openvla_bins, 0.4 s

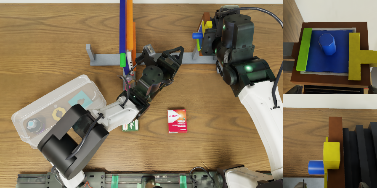R 217 -185 706, -1 -59 81, 100 -1 1, 36. L 122 -132 778, 59 -71 38, 12 -39 -91, 44. Camera 890, 1 -33 -94

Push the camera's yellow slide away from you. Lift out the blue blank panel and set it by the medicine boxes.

128 128 128 128 128 128 98 133 110 131 146 152 128 119
